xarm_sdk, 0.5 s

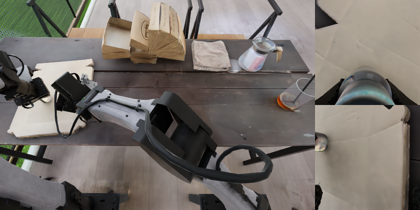R 330 318 51, 34 62 -70, 8 -76 -64, 94. L 377 473 51, 39 25 -89, 55 -84 0, 40. Camera 56 8 552, 49 0 -87, 1 -100 0
right.set_servo_cartesian([329.7, 318.0, 50.9, -137.7, -17.9, -10.0])
right.set_gripper_position(850)
left.set_servo_cartesian([376.7, 473.1, 51.4, 180.0, -27.6, 33.2])
left.set_gripper_position(360)

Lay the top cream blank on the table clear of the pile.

right.set_servo_cartesian([329.9, 317.7, 51.2, -137.9, -17.8, -9.8])
right.set_gripper_position(0)
left.set_servo_cartesian([373.5, 469.8, 43.7, 179.8, -26.1, 32.9])
left.set_gripper_position(262)
